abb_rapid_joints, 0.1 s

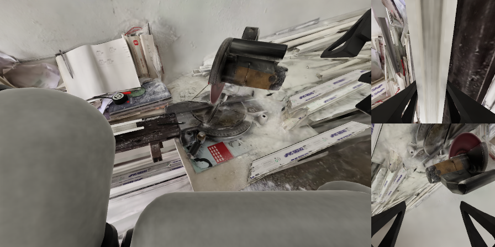R joints 42 76 126 -137 30 -37 -91, 326 -247 354, 78 1 -63, 30 87 39, 89. L joints -41 104 -75 -95 5 -7 11, 363 580 49, 73 23 -64, -61 -20 -77, 42. Torso joints 640. Base. Camera 63 61 468, 70 0 -72, -1 -100 -1
T_ROB_R: MoveAbsJ [41.9,76.4,126.0,-137.1,30.4,-36.9,-91.4], vmax, fine, tool0;
T_ROB_R: g_MoveTo 89.5;
T_ROB_L: MoveAbsJ [-40.8,103.8,-75.1,-94.9,5.5,-6.9,11.1], vmax, fine, tool0;
T_ROB_L: g_MoveTo 41.5;
Set_torso [640.0];
Set_base [0.0,0.0,0.0];

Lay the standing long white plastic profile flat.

T_ROB_L: MoveAbsJ [-40.8,103.8,-75.1,-94.8,5.5,-6.9,11.2], vmax, fine, tool0;
T_ROB_L: g_MoveTo 68.2;
